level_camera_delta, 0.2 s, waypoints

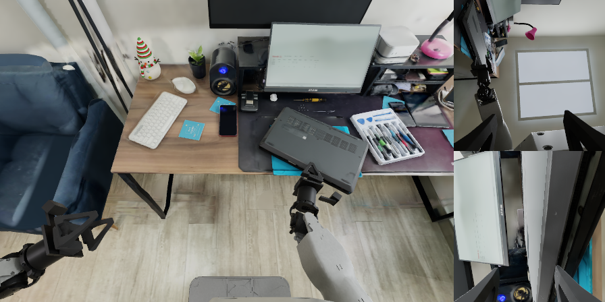R 290 718 344, 31 16 94, -9 99 -14, 50. L -288 518 123, 84 -10 53, -9 -99 -5, 60. Camera 776, 0 86 51, 100 0 0

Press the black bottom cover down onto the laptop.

R499476500483500505501 L500500500499501500501
